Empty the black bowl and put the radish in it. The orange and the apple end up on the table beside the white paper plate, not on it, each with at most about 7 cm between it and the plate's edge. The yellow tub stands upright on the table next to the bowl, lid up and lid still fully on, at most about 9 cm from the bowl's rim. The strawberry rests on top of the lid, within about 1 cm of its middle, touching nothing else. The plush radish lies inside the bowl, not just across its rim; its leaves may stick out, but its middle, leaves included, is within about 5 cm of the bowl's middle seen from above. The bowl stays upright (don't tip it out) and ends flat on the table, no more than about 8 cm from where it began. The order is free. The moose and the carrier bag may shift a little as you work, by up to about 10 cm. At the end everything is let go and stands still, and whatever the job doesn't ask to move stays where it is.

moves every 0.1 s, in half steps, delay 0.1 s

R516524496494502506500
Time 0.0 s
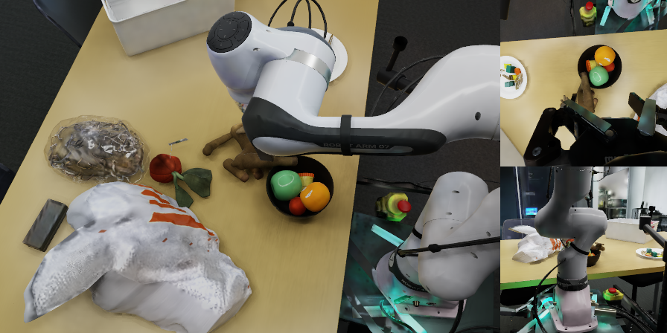C563 R514696368525596511479516404083e608620316

R533550493486506512500
R545564491482506518500
R556574488479508521500
R560574483478508525500
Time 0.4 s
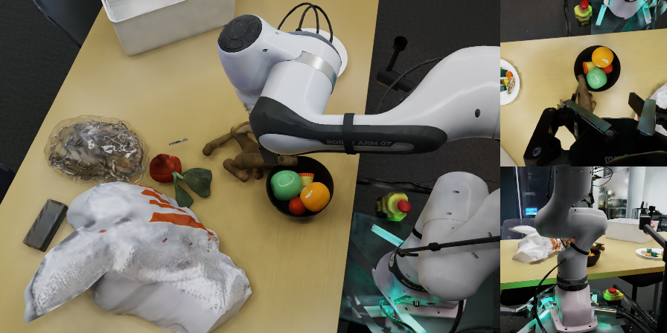C563 R519704368522597503475509403083e611620316

R558570480480506525500
R558572480479506527500
R558572480479506527500
R554570479479508527500
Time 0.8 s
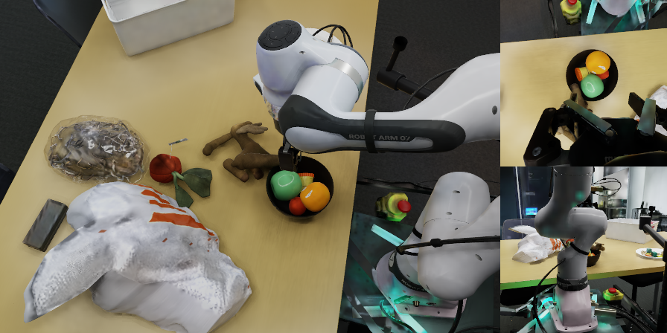C563 R527716367513599492471496404083e619622314

R554570479479508527500
R550568480481508528500
R546562480482506526500
R534546483487506523500
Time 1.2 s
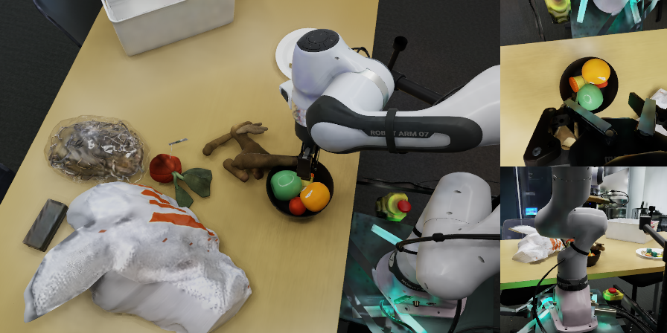C563 R535727365504598482468484407083e626625313

R523538486487504521500
R512532487490504518500
R507530490491504516500
R506526494493504515500
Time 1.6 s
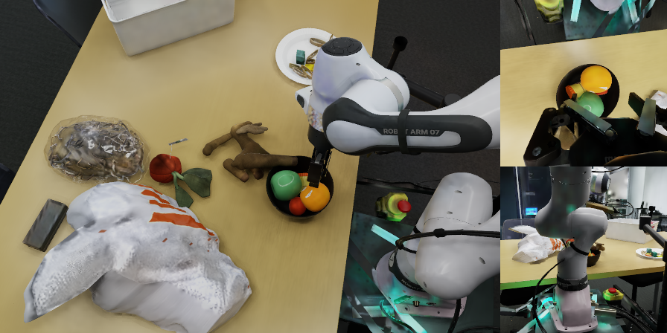C563 R538733364497597476467477408083e630626312

R506520495494504513500
R503518497494502513500
R503516497494502513500
R503516497494502513500
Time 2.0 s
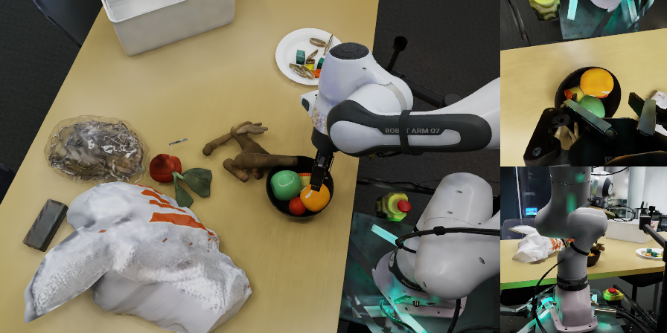C563 R539736363494596474467474409083e631627312

R502514499495502511500
R500510500497502510500
R498504499498502508500
R498500501500502506500
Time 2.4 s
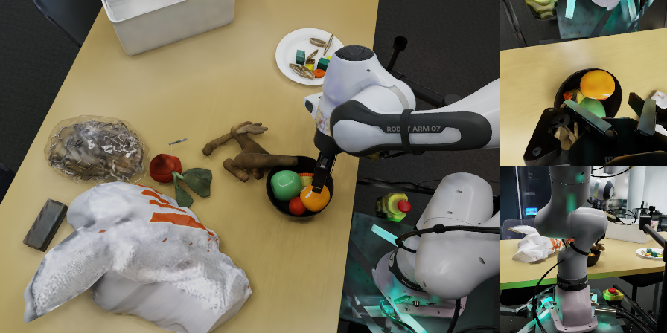C563 R540739363492596472467471410083e631627313

R498498501500502506500
R498498501500502506500
R497526495500502506500
R495546488
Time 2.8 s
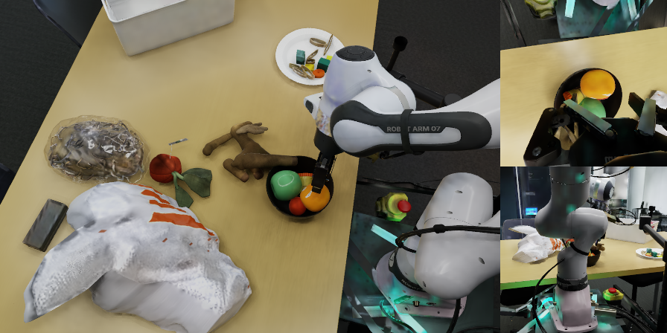C563 R539739363490596472467471410083e631627313

R498556485
R496558484
R496552486
R493544489
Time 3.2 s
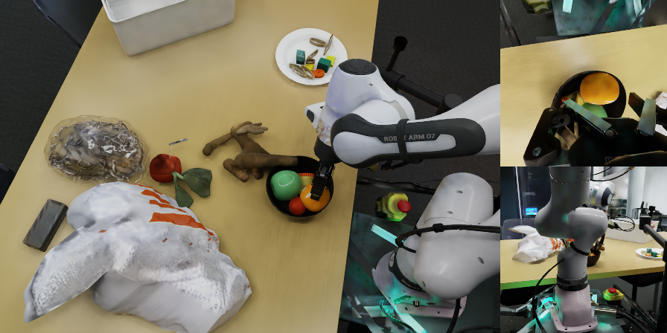C563 R539747361488596473466470411083e629626314

R492538491
R492530493
R492526493
R492524493
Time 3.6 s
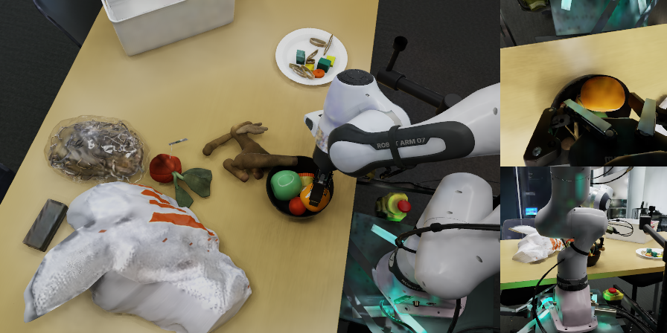C563 R539751360489596473466470411083e627625315

R493518496
R493516496
R493516496
R493514496
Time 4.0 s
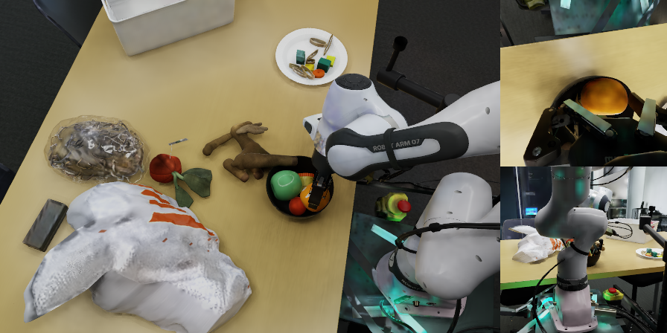C563 R539754359489596473466470411083e625624317

R493510496
R495508496
R494506498
R494504498
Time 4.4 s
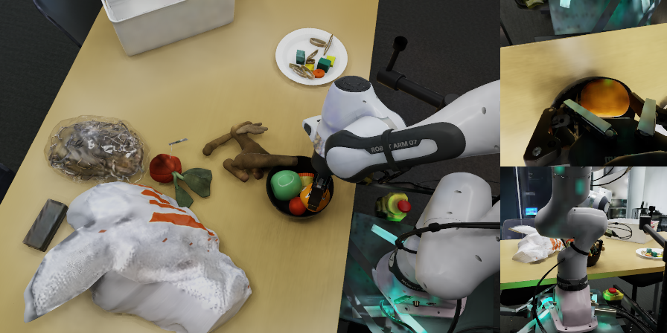C563 R539754359489596473466471411083e624624318

R494504498
R494504498498498499460
R496502499498498499460
R498502501498498499460
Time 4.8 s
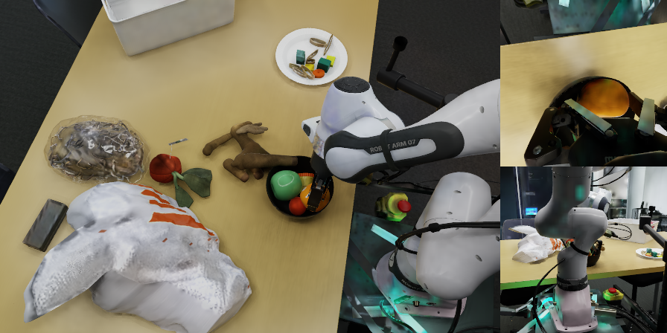C563 R538755358489595472467470411073e624624318

R499500504500500500460
R499498504500500500460
R499498504500500500460
R499498504
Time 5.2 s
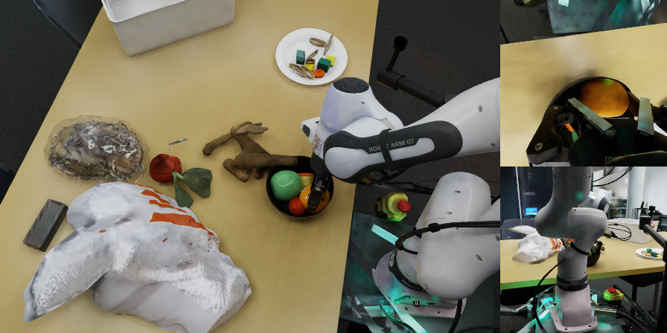C563 R538755358489595472467469411073e623623319

R499498504
hold
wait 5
R498456501
R494414505502500499490
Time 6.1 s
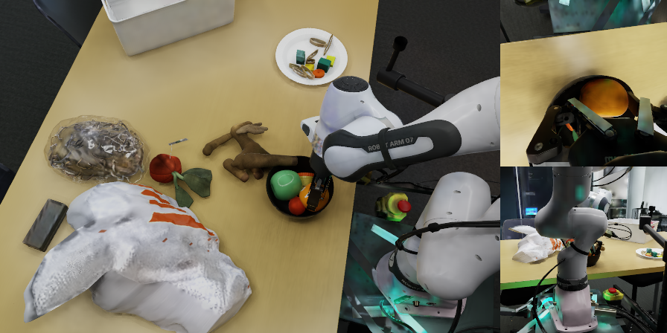C563 R538755359489595472467469411073e624624318

R494390505
R499380502507504498490
R505400510507506496490
R511422520509506497490
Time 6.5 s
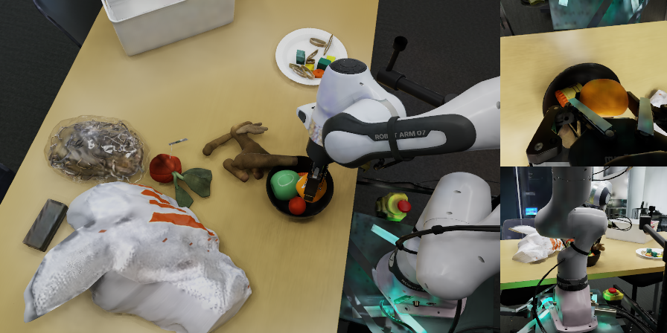C563 R535740360488595472468469410073e628625315

R507448546511506493490
R502464568511506491490
R500476575512504489490
R497488587510504486490
